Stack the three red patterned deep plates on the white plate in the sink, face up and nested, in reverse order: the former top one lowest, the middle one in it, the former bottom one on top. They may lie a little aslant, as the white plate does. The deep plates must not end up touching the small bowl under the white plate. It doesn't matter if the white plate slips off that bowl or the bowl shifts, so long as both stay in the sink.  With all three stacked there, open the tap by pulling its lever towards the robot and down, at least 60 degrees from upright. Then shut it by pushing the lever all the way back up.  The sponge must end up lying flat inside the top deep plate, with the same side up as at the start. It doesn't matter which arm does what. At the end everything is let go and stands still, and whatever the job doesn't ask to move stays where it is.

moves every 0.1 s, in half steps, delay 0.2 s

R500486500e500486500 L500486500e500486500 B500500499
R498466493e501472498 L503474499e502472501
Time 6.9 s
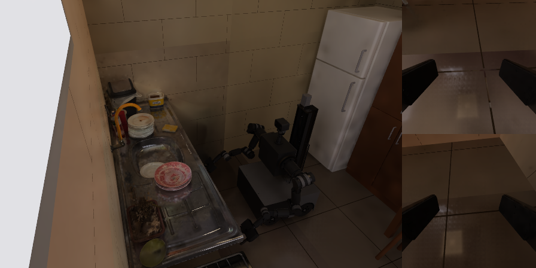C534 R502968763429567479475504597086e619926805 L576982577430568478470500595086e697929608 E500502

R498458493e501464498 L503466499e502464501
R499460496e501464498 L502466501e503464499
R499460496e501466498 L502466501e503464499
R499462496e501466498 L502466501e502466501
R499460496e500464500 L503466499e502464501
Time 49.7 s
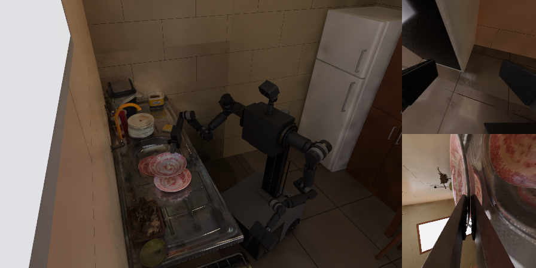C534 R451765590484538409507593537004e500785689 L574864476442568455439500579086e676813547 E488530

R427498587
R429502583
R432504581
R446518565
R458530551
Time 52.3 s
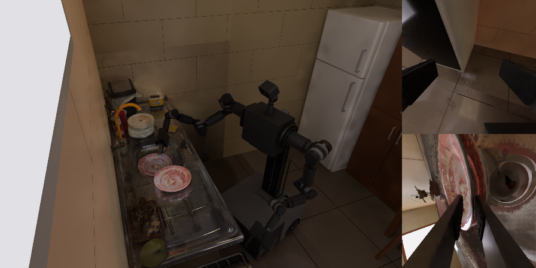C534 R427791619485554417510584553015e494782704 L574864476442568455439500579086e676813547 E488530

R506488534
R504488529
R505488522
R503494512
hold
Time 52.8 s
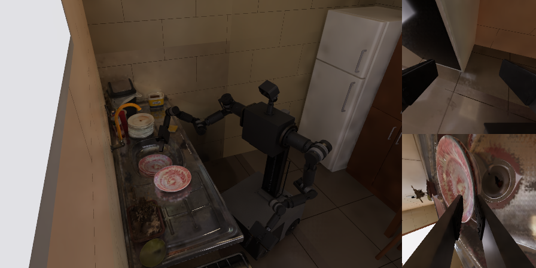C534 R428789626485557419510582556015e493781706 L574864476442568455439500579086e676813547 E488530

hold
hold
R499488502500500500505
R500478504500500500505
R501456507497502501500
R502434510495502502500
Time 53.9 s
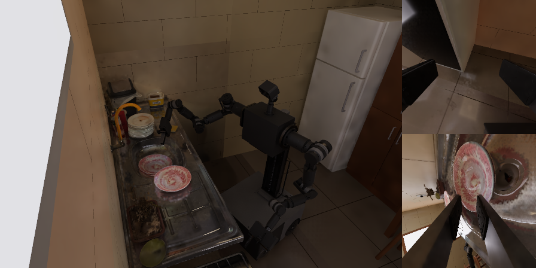C534 R432772626483554418511584553020e491777706 L574864476442568455439500579086e676813547 E488530

R578494411
R579496409e515510454
R579496409502500501500
R574496411
R568496413504498502500
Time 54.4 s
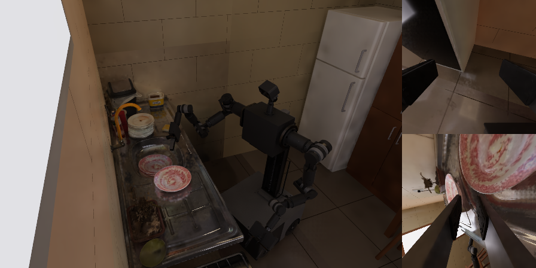C534 R452770603484556418511583555020e494780694 L574864476442568455439500579086e676813547 E488530

R541506424506498501500
R512512433505500498500
R501510452
R499506471502500501500
R500502487
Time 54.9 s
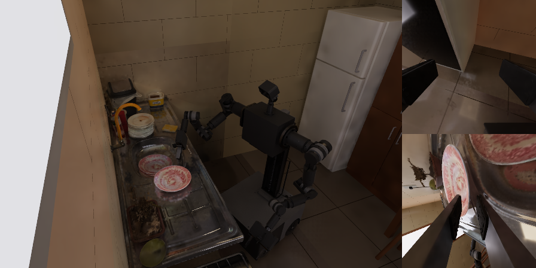C534 R463773581485559421512581558020e498778681 L574864476442568455439500579086e676813547 E488530

hold
hold
hold
R497510492
R495520482500498500500
R496524476
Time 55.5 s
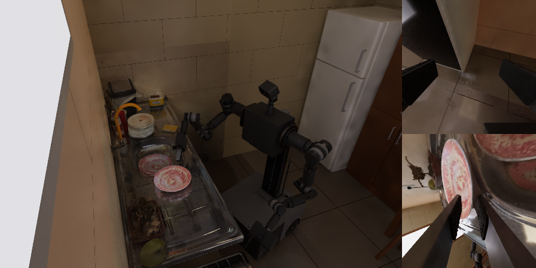C534 R462773579485560421511580558020e498777679 L574864476442568455439500579086e676813547 E488530

R497526474
R497518479
R498508481
R498504486
R499504488
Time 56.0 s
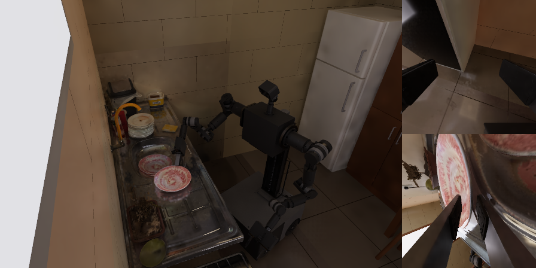C534 R461779574485560421511580559020e499778677 L574864476442568455439500579086e676813547 E488530

R499502493
hold
hold
hold
R500500500500500500481
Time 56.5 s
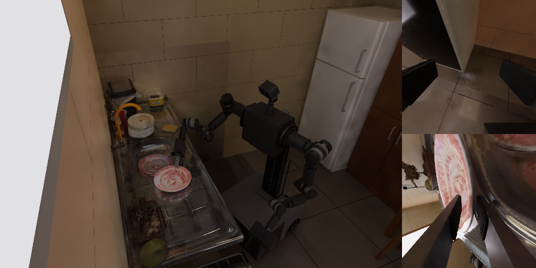C534 R461780572485560421511580559020e500778676 L574864476442568455439500579086e676813547 E488530

R500500500500500500481
R500498500500500500495
R499500502500500500495
R500500500501500498495
hold
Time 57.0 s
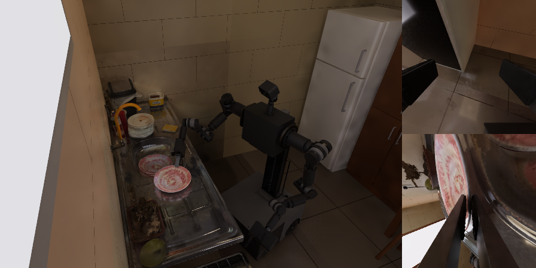C534 R461780571485559421511580558007e500778676 L574864476442568455439500579086e676813547 E488530

hold
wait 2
R500494504493500501495
R502488510488500503495
R502476514478500505495
R503464517469500505496
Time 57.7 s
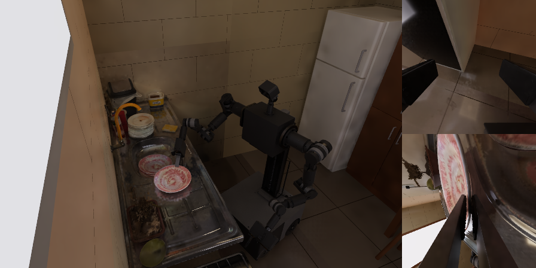C534 R462778572485557419510582556006e500779677 L574864476442568455439500579086e676813547 E488530

R493468528473500505500
R481474535480500504500
R457482557490500502500
R440496578
R429500588
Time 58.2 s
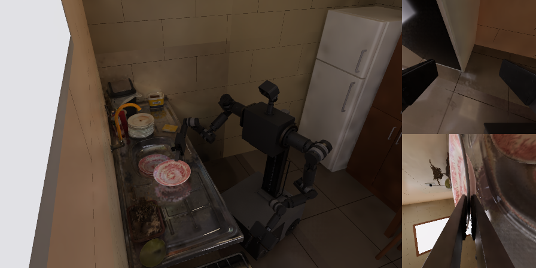C534 R458772581485538409506592537004e503788688 L574864476442568455439500579086e676813547 E488530

R424500592
R423500594
R423500594e480484541
R429502588
R436504578
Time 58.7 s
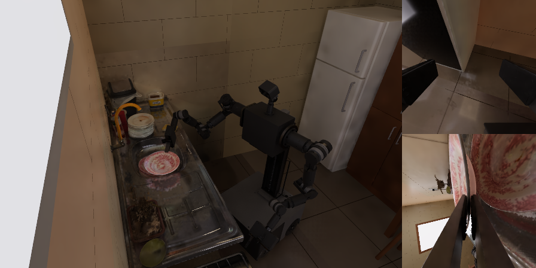C534 R440773603484538409506592538004e497786700 L575864476442568455439500579086e676813547 E488530

R456524550
R473542524
R488554506
R496556494
R499542493
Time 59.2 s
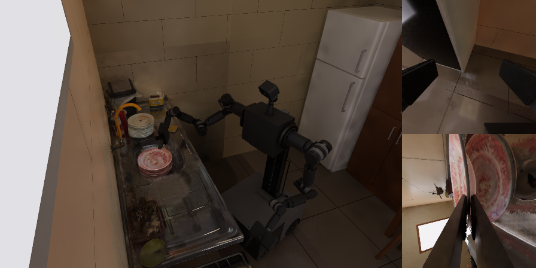C534 R427780618484538409507592538004e495784707 L574864476442568455439500579086e676813547 E488530

R499526497503500499497
R500510500
hold
hold
hold
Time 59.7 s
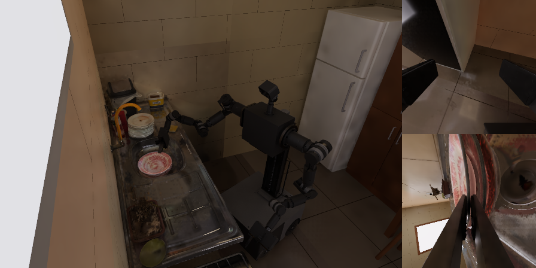C534 R427788618484539409507592538004e497786707 L574864476442568455439500579086e676813547 E488530

R500502500505500498514
R499506502510500498512
R500508504514500498500
R500508504517502497500
R500506504517502497500
R503508508517500497500
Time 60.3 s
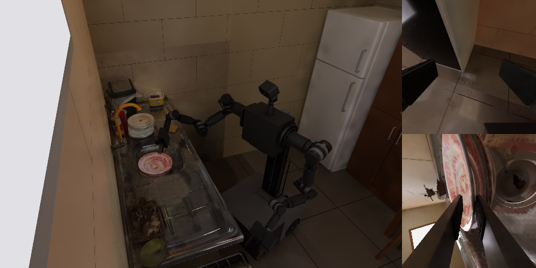C534 R427790618484548414509588547016e495784707 L574864476442568455439500579086e676813547 E488530

R503506517512500497500
R504502524507500499500
R505494531504500500500
R505488536504500500500
R505488531
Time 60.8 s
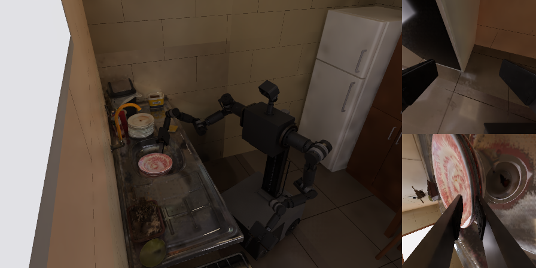C534 R428790622485556419511583555016e493781707 L574864476442568455439500579086e676813547 E488530

R504488524
R503492512
R500498504
R500500500
hold
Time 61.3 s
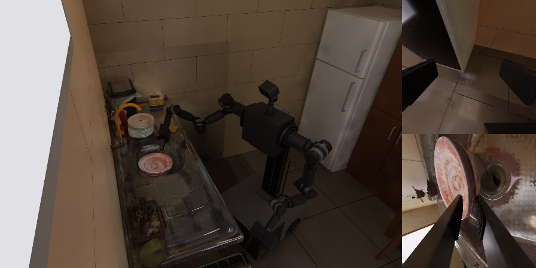C534 R429788628485558420511582557016e493780711 L574864476442568455439500579086e676813547 E488530

R499488502499502497540
R500478504499506493540
R501452507502512487540
R501430512502516483530
R501424516498522481512
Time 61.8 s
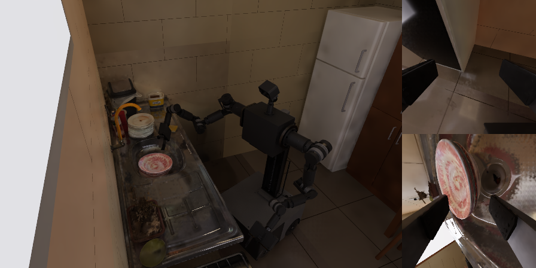C534 R429784629485558420517581556065e492779711 L574864476442568455439500579086e676813547 E488530

R502426519497528479500
R505444527493538479500
R509462533485544480500
R511480537483548481500
R511488541483552481500
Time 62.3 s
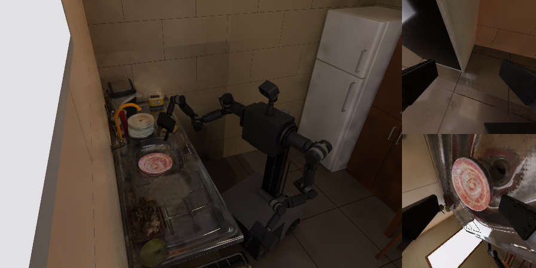C534 R430766634474558423548577542085e489774710 L574864476442568455439500579086e676813547 E488530

R513496542480554481500
R513500542480554481500
R512502544480554481500e529532505
R512502544480556481500e525528494
R514504545480556481500
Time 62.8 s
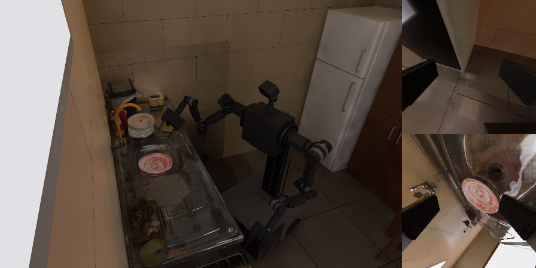C534 R433763645446552433573568494085e496784713 L574864476442568455439500579086e676813547 E488530

R516502545480554481500
R517502548480554481500
R517502548480556481500
R518504551480556481500e501496434
R519504553480554482500e501492429
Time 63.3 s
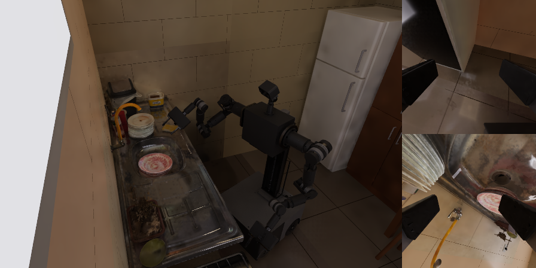C534 R438765660425554462564545438086e499788706 L574864476442568455439500579086e676813547 E488530

R520504554478554481500
R523504558478556481500
R523506562478556481500
R524508565480556482500
R526508566480554482500e495476455
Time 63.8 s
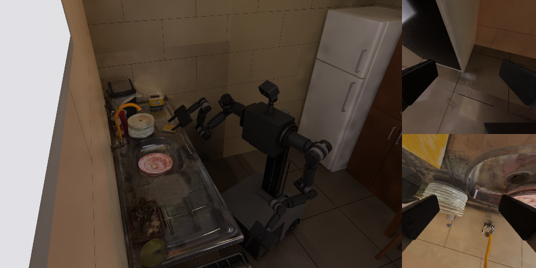C534 R443766675422562489530522407086e498784693 L574864476442568455439500579086e676813547 E488530

R524508565480552482500e494474457
R521506552481546484500
R518504546486538489500
R512504526490524493500
R506502514494514495500
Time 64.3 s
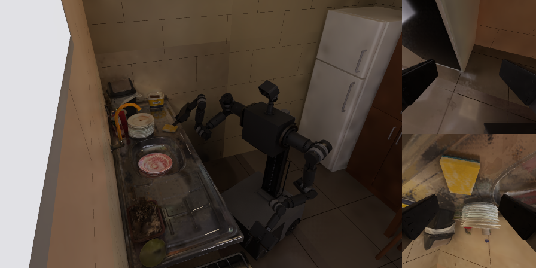C534 R449768691434574513485504401086e497778682 L574864476442568455439500579086e676813547 E488530

R503500508497506496500
hold
hold
hold
R495508502
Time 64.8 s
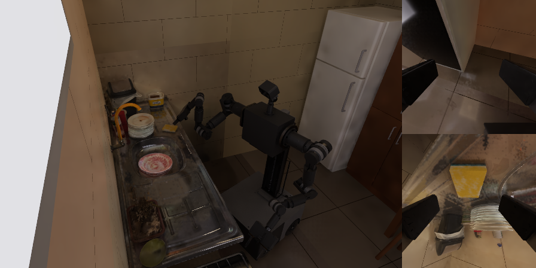C534 R450769694438577516476500403086e497777678 L574864476442568455439500579086e676813547 E488530

R489518504
R477534507500502500500
R466548510e537544491
R463554511e540542490
R464554509500502500500
R469544509
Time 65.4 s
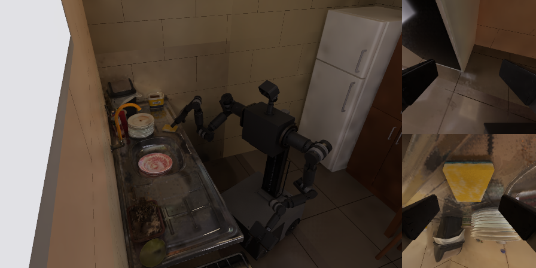C534 R444778697438577516475500403086e503784678 L574864476442568455439500579086e676813547 E488530

R474534508
R480526506
R484520506
R492510503
hold
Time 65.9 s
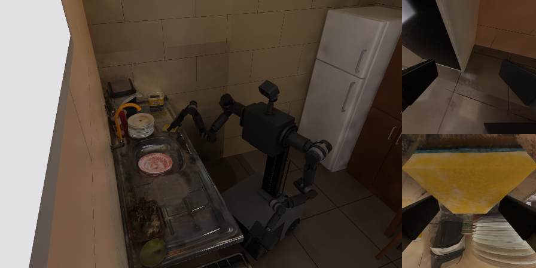C534 R437787698438577517474500403086e508790680 L574864476442568455439500579086e676813547 E488530

hold
hold
R500498500500500500495
R500498500500500500495
R500500500500500500494
R500500500500500500494
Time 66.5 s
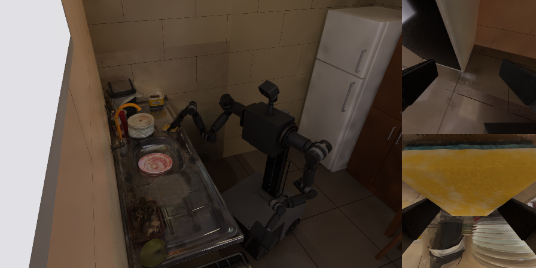C534 R437788699438577517474500403082e508791681 L574864476442568455439500579086e676813547 E488530

R500498500500500500494
R500498500500500500494
R500500500500500500494
R500500500500500500494
R500498500500500500494
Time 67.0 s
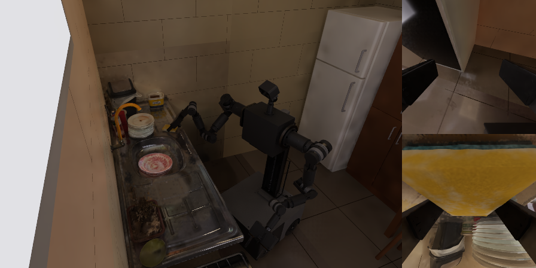C534 R437788699438577517474500403073e508791681 L574864476442568455439500579086e676813547 E488530

R500498500500500500494
R500500500500500500494
R500500500500500500494
R500500500500500500494
R500500500500500500495
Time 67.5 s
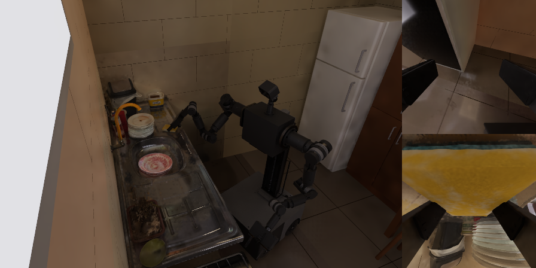C534 R437788699438577517474500403065e508791680 L574864476442568455439500579086e676813547 E488530

R500498500500500500495
R501486498500500500507
R503476499
R500462491500494500500
R500452482500488500500
R494466453499472502500
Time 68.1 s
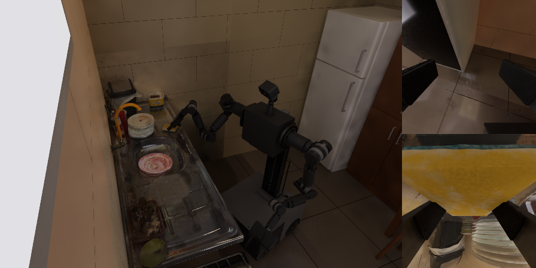C534 R437785698438577516475500403065e506789680 L574864476442568455439500579086e676813547 E488530

R488482423499458502500
R485490397497446501500
R484492381497438501500
R482494376498444499500
R481496373498452499500
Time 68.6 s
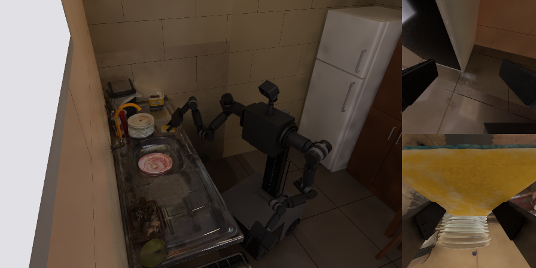C534 R434778676437577488519500402065e503782675 L574864476442568455439500579086e676813547 E488530

R484498372497462501500
R484502372497470501500e503492490
R484506372500474500500e497492496
R482506376500476500500
R482508376500476500500
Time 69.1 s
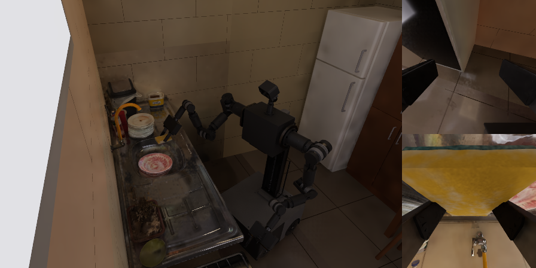C534 R429778644445576467549498413065e503778669 L574864476442568455439500579086e676813547 E488530

R483506374499476502500
R485504375499478502500e486466491
R485504375500478500500e462458519
R483520401500484500500
R484534428500490500500
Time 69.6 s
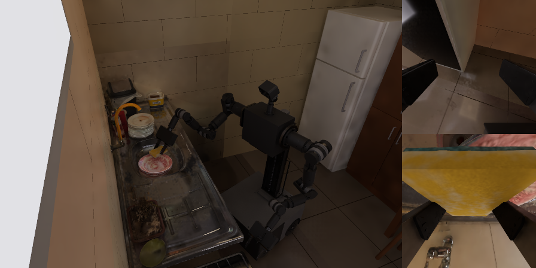C534 R424781605455576454569498428065e501771666 L574864476442568455439500579086e676813547 E488530

R489542453
R492548474
R498536486
R500524496
R498512499
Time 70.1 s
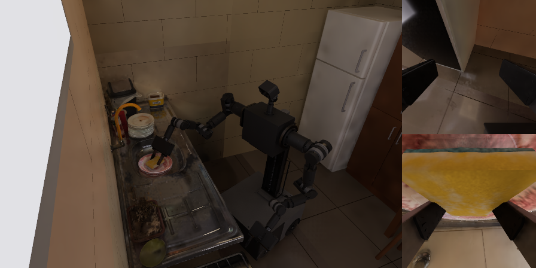C534 R421791594457576452572497431065e497768670 L574864476442568455439500579086e676813547 E488530

hold
hold
hold
R500498500500500500522
R500498500500500500522
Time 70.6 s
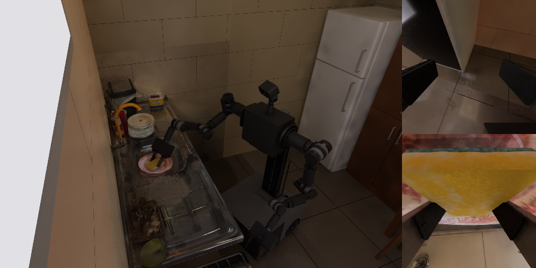C534 R421793594457576451572497431065e498769670 L574864476442568455439500579086e676813547 E488530

R500500500500500500506
hold
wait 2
R503488504
R505480504
R503458508496502505500
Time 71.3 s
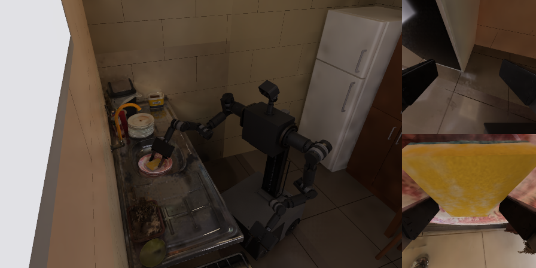C534 R421792594457576451572497431086e498769670 L574864476442568455439500579086e676813547 E488530

R502438514493504510500
R496436518488508516500
R490436520483512521500
R492456516490510515500
R496474509494506508500
